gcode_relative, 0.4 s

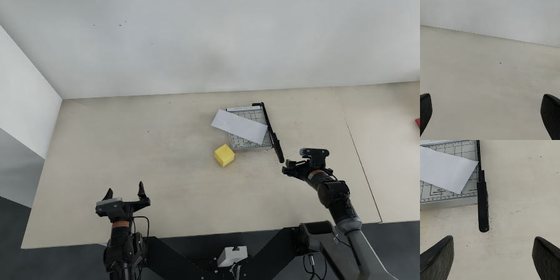R 227 -290 186, 70 3 -71, -7 -99 -11, 70. L 178 314 175, 95 10 -31, 13 -99 9, 99. Camera -101 47 988, 48 -3 -87, -7 -100 0

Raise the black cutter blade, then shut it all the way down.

T1 G91 G1 X51.1 Y17.2 Z-42.8 A-2.5 B17.4 C4.0 S52.1
